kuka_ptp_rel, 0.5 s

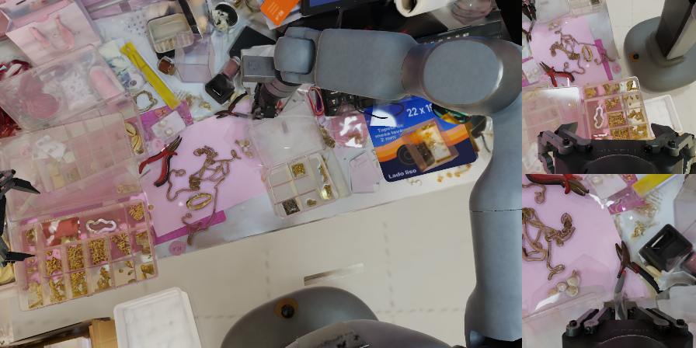R joints -137 -74 65 69 87 -21 -30, 586 -82 9, 9 28 -96, 95 -32 0, 14. L joints 90 39 -49 -83 -50 -14 82, 436 355 286, -10 -27 -96, -94 33 1, 102. Camera 187 58 1074, 24 -9 -97, -37 -93 0

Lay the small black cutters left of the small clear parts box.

R: PTP_REL {A1 6.78, A2 1.86, A3 0.29, A4 5.34, A5 0.80, A6 -2.82, A7 -1.45}
R: GRIP(0.0)
L: GRIP(102.6)
